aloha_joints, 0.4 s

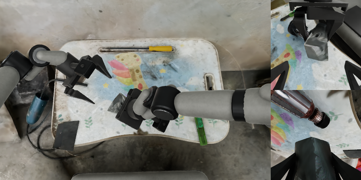R joints -70 27 -97 -101 -107 -30 -17, 372 36 89, 32 35 -88, -87 48 -12, 51. L joints -48 42 -58 -66 29 -35 -86, 416 110 148, -42 -70 -57, -84 54 -5, 89. Camera 126 28 894, 35 -3 -94, -4 -100 2
[-0.834, 0.725, -1.020, -1.145, 0.502, -0.610, -1.509, 0.99, -1.225, 0.465, -1.684, -1.758, -1.863, -0.525, -0.305, 0.56]

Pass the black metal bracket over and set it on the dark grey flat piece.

[-0.824, 0.709, -1.077, -1.192, 0.455, -0.587, -1.402, 0.99, -1.226, 0.465, -1.685, -1.758, -1.863, -0.525, -0.306, 0.11]
